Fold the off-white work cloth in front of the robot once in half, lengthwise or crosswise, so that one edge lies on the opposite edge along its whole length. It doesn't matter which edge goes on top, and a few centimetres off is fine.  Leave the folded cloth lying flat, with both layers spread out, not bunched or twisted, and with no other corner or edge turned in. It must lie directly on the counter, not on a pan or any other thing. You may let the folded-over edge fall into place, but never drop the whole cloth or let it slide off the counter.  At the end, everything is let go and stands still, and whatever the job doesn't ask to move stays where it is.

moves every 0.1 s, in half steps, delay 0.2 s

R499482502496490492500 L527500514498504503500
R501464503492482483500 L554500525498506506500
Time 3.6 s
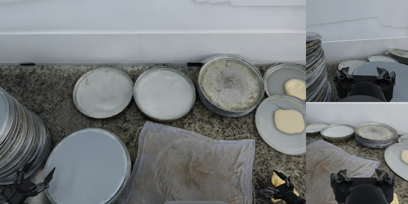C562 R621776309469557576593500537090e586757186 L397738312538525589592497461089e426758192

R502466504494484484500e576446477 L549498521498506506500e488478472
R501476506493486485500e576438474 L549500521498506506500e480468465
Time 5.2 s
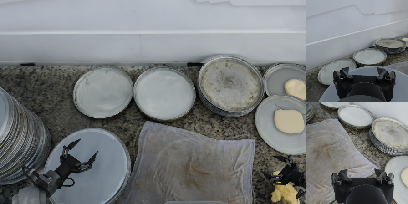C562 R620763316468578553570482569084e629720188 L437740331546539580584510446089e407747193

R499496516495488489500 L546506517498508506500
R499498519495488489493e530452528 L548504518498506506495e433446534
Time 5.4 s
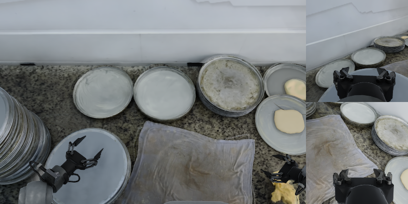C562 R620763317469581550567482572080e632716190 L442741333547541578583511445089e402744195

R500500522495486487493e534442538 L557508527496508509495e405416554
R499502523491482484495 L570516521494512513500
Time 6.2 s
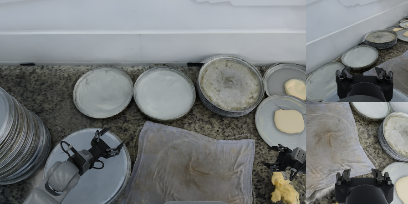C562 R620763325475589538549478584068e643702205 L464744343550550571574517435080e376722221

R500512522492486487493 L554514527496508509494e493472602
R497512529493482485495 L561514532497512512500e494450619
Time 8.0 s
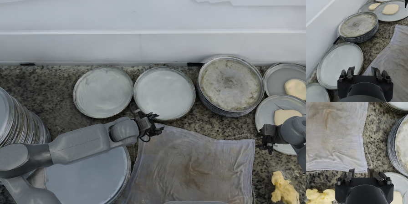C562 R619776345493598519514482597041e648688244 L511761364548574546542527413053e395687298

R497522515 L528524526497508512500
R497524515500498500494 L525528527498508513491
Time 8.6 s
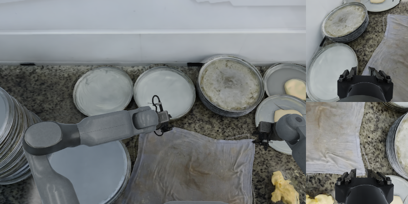C562 R619784351493598519514482597031e647688251 L524773369542584534524526406038e417678312

R498536518 L525550520493514517493e588478527
R497542515 L536556522495516518500e607480527
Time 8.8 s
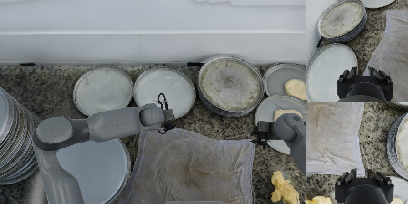C562 R619786353493598519514482597031e647688253 L526776371540586532520526406037e425676315

R497544515 L521556526496516519500
R498546513 L512562525496516519500
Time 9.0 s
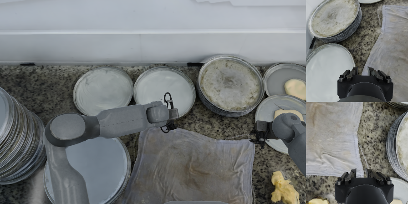C562 R618790355493598519514482597031e646688255 L530782371537589527512524404032e433674318

R498544511 L514560519496514517500
R499528504 L509536511498506511500
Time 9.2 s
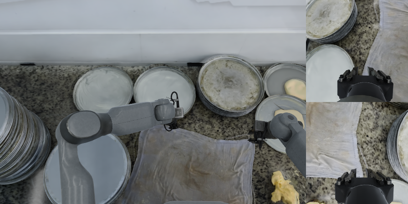C562 R618794357493598519514482597031e645688258 L532788373532592523504523403031e443674320

R498524503 L502528511499506509500
R499524504 L500534507496508509500
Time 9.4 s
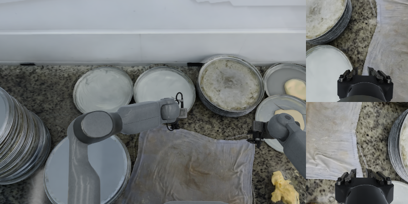C562 R618798357493598519514482597031e645689260 L534794374528594520498522402031e450676321

R499524502 L502536504497506508500
R499520502 L501526506498504506500e518528502
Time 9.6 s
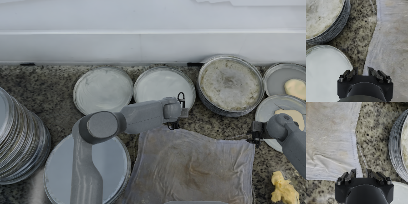C562 R618799358493598519514482597031e644689261 L534795375526595520496521402031e453677321

R499516502 L502520504498506506500e511526502
R499512502 L506516502
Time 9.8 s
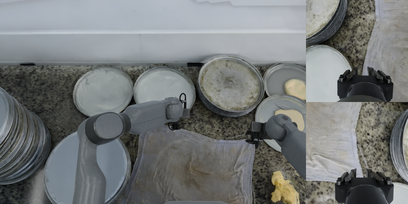C562 R618802358493598519514483597031e644690262 L534800375523596517492519402031e456680321

R499510502 L504514501499502502500
R499510502 L502512501498502503500
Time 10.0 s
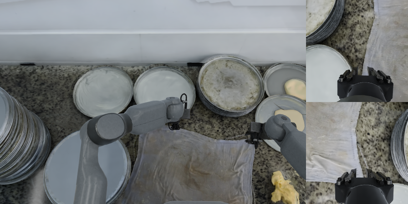C562 R618803359493598519514483597031e644690263 L534802376522596516490519402031e457682322

R498510499 L504510501
R498508499 L507508500499502502500
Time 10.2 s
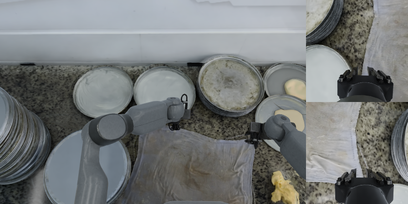C562 R618804359493598519514483597031e643690264 L534803376521597516489518402031e458684322

R499508502 L503510499
R499506502 L506508499499502502500
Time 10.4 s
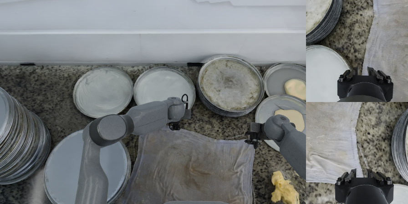C562 R618805359493598518514483597031e643690264 L534804376520597515488518402031e458686322

R500504500 L503504499
L504500501
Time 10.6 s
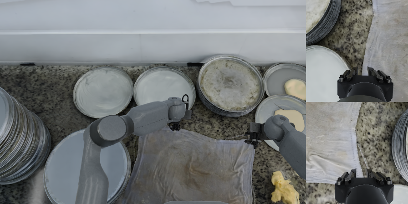C562 R618805359493598518514483597031e643690264 L534805376519597515487517402031e458688322

hold
hold
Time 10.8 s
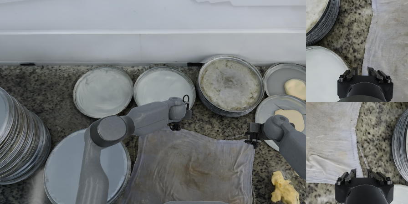C562 R618805359493598518514483597031e643691264 L534806376519597514486517402031e458689322

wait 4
R499504502 L500504500
R499508502 L499508502
R497510501 L497510501
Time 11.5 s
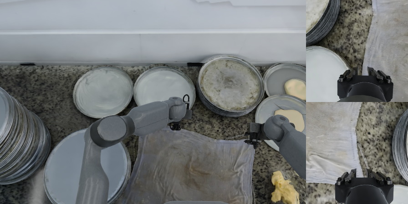C562 R618806359493598518514483598031e643691265 L535806376519597514487517402031e458689322

R497512501 L499510502
R499510502 L499510502
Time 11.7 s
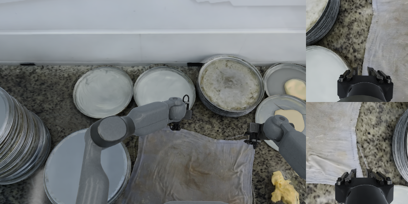C562 R618806359493598518514483598031e643691265 L534806376519597514487517402031e459690322

R499510502 L499510502499498497500
R499510502 L499508502
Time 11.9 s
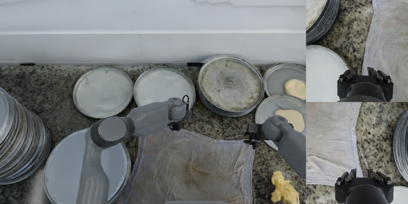C562 R618807359493598518514483598031e643691266 L534808376519597514487517402031e459691322

R499510502 L498508503
R499508502 L497508505
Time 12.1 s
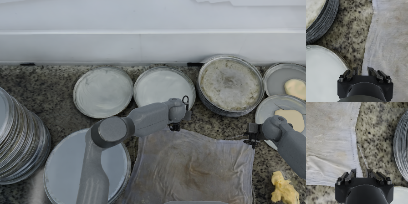C562 R618808360493598518514483598031e643691266 L534809376519597514487517402031e458692322

R499508502 L498508503
R500510500 L498510503
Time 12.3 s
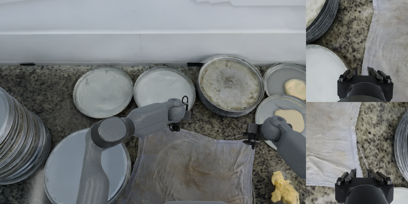C562 R618809360493598518514483598031e642692267 L534809376520597514488517402031e458693322

R501512498 L499512502e496518499
R501512498 L499512502e494520498
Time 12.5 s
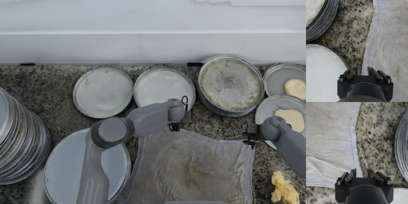C562 R617810360493598518514483598031e642692267 L534810376520597514488517402031e458693321

R498510499 L498510499
R498510499 L495508504
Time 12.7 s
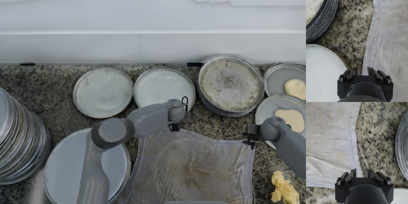C562 R618811360493598518514483598031e642692267 L534811376520597514487517402031e458695321

R500510500 L495510504
R500510500 L496510502
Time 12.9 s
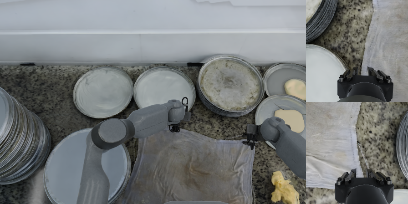C562 R617812360493598518514483598031e642692268 L534812376520597514487517402031e458696321

R500510500 L499510502
R498510499 L499510502
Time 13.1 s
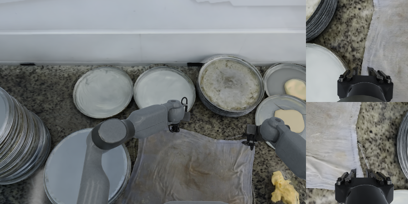C562 R617813360493598518514483598031e642693268 L534813376520597514488517402031e458697321

R501510498 L499510502
R500500500 L500500500
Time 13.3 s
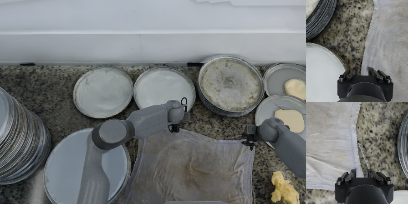C562 R617814360493598518514483598031e641693268 L534814376520597514488517402031e458697321

R500500500 L500500500
R500498500
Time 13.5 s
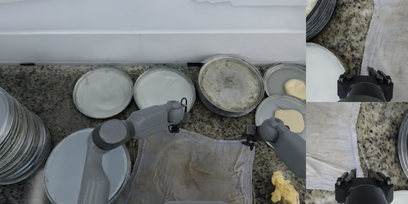C562 R617814360492598518514483597031e641693269 L534815376520597514488517402031e458698321

R501498498
hold
R501498498500500500495 L500500500500500500495
R501498498500500500495 L500500500500500500495
R500498500500500500490 L500500500500500500490
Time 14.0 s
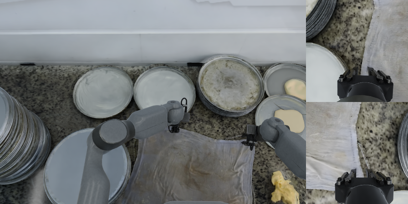C562 R617814360492598518514483598030e641693268 L534815376520597514488517402030e459698321

R500498500500500500490 L500500500500500500490
R500498500500500500490 L500500500500500500490
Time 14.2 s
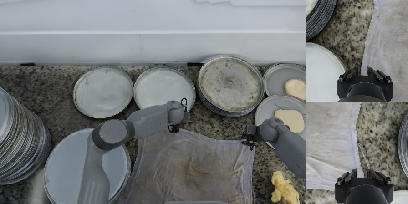C562 R617814360492598518514483598026e641693268 L534815376520597514488517402026e459698321

R500500500500500500490 L500500500500500500490
R500500500500500500492 L500500500500500500492
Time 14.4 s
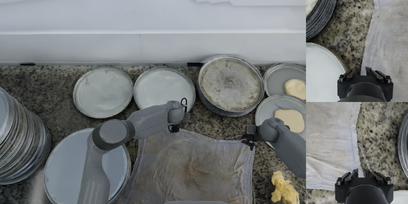C562 R617814360493598518514483598018e641693268 L534815376520597514488517402019e459698321

R500500500500500500493 L500500500500500500494
R500500500500500500495 L500500500500500500495
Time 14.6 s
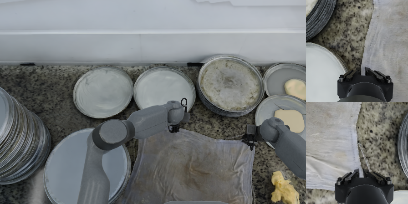C562 R617814360493598518514483598012e641693268 L534815376520597514488517402012e459698321

R500500500500500500495 L500500500500500500495
R500500500500500500495 L500500500500500500495
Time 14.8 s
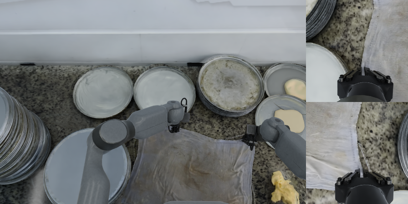C562 R617814360493598518514483598010e641693268 L534815376520597514488517402010e459698321

R500500500500500500505 L500500500500500500505
R500504500
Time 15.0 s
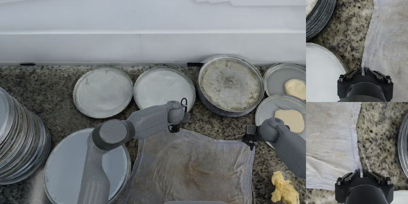C562 R617814360493598518514483598010e641693268 L534815376520597514488517402010e459698321

R500506500
R499508502 L500502500
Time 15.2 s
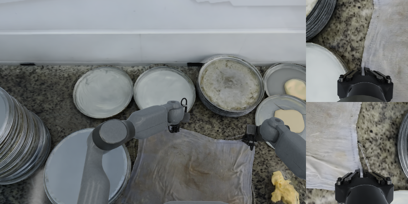C562 R617814360493598518514483598010e641693268 L534815376520597514488517402010e459698321

R500500500 L500500500
R500500500
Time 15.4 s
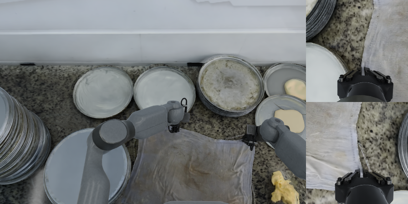C562 R617814360493598518514483598010e641693268 L534815376520597514488517402010e459698321

hold
hold
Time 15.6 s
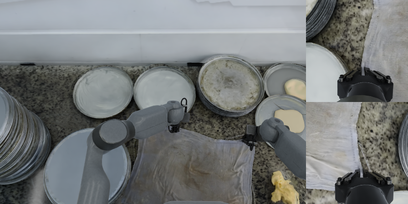C562 R617815360493598518514483598010e641693269 L534815376520597514488517402010e459698321

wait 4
R499478502 L500476500
R499456502 L499452502
R502422508504500501500 L500412507
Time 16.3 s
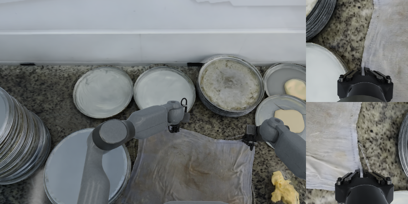C562 R617814360493598518514483598010e641693268 L534814376520597514488517402010e458697321

R501398516 L502388511
R504386512507502500500 L503374507500500500500e473436501
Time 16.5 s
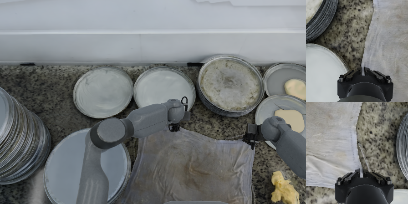C562 R617809360492598518513483598010e642692267 L534809376519597514488516402010e457693321

R503386507507502500500 L502374501e468438497
R499392487506500502500 L502378482
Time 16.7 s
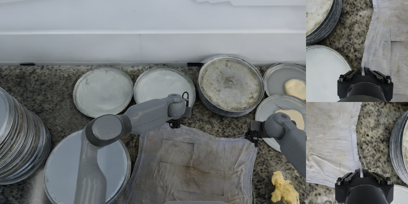C562 R617802360492598518513483598010e643690264 L534801376519597513488515402010e456688322

R497394476507500500500 L498382467498500499500
R498436482 L500430476
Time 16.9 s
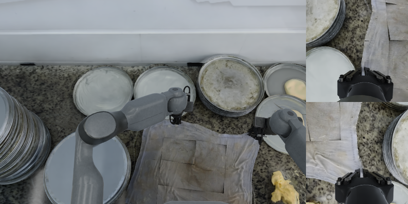C562 R617788360492598520513481597010e645688259 L533785375519597513488515402010e451680321

R497474498 L502476494
R498496499
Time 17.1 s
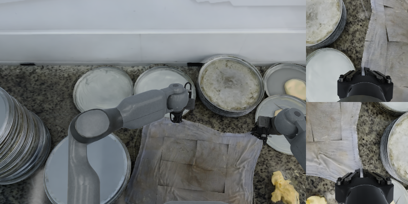C562 R617779357492597522513479597010e646687254 L533775372519597512488515402010e449674320

hold
hold
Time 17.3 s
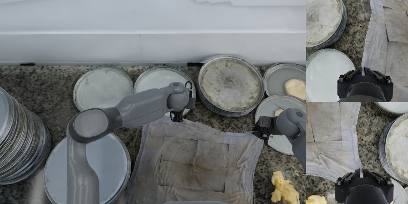C562 R617778357492597523513478597010e647687253 L533773372519597512488515402010e448672320

hold
hold
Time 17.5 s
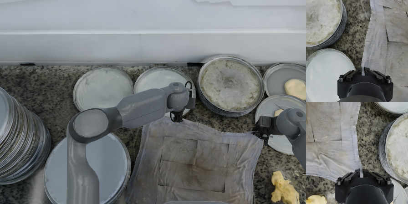C562 R617778357492597523513478597010e647687253 L533774372519597512488515402010e448672320

hold
hold
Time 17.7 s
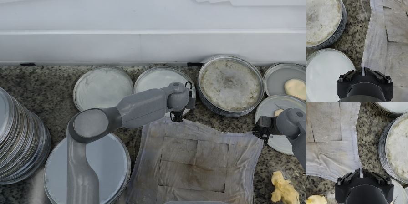C562 R617778357492597523513478597010e647687253 L533774372519597512488514402010e448672320

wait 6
R500528507510500500500 L500530507514500497500
R500558514521500497500 L501558516527500496500
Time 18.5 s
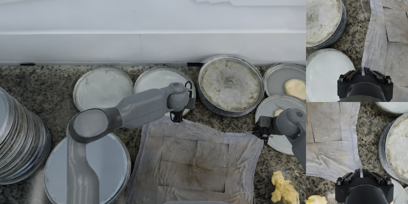C562 R617778357492597523513478597010e647687253 L533774371519597512488514402010e448672320

R501560496514500497500 L497558498520502499500
R501562488514500497500 L498558492519502501500
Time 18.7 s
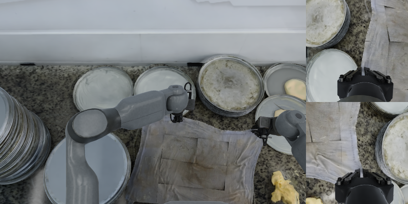C562 R617780361493595530513471595010e647687251 L534776374521596520489523403010e447673320

R499558497518500498500 L497558501523502499500
R500562486514500497500 L497560491520504499500
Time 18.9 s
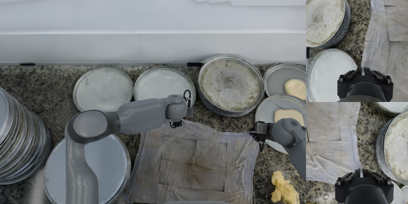C562 R617785361494593536513465593010e648688249 L534782375521594528489530405010e447675320

R499540487 L498538489508502498500
R497532486504500498500 L498530489507500500500
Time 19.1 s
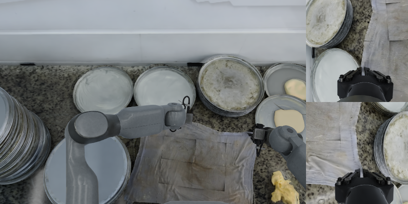C562 R618789362495591542513459590010e648689247 L534785376522591534489537408010e446676321

R499528494508500498500 L499526497511500498500e511504502
R499534487506498499500 L501534488509502501500e512506501
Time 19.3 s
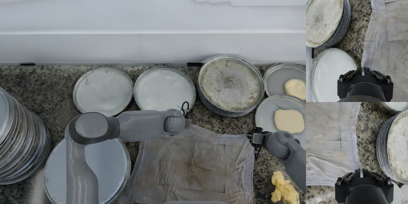C562 R618793360496590544513457589010e648689246 L533790374522590538488541409010e446679321

R501530488506500499500 L501528491507502500500
R498524492 L501522491506502499500
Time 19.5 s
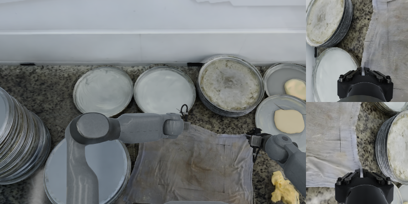C562 R617796361496588548513453587010e648690246 L533792375523587543490546412010e446679321

R498520492503498499500 L500520493504502501500e512498501
R499516494 L502516494e519492501
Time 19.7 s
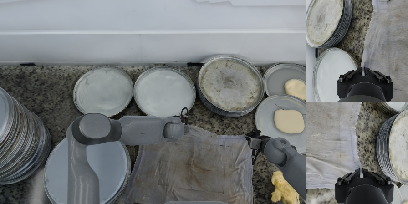C562 R617798360497586550513451586010e648690245 L533794375523586545490549413010e447680321

R497516493503498499500 L502512497504502501500
R498514496 L502510497506502499500
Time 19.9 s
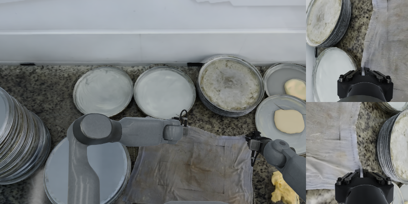C562 R617799360497586551513450585010e648690245 L533796374523586546490549414010e447680321

R497516493503498499500 L500516493503502499500
R498512496 L499514494503500499500e514492500
